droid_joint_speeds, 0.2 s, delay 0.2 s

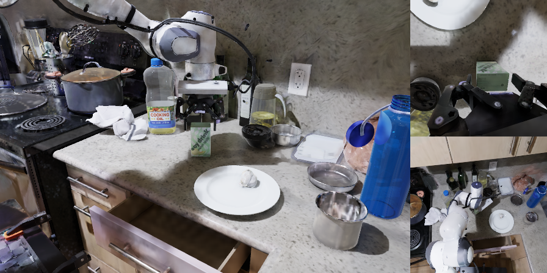R joints 22 35 -33 -97 22 125 -60, 665 -65 247, 0 0 -100, -65 76 0, 88. Camera 14 -646 624, 69 59 -42, 65 -76 0

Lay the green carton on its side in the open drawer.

[-0.01, -0.01, 0.01, -0.01, 0.02, 0.00, -0.01, 0.05]
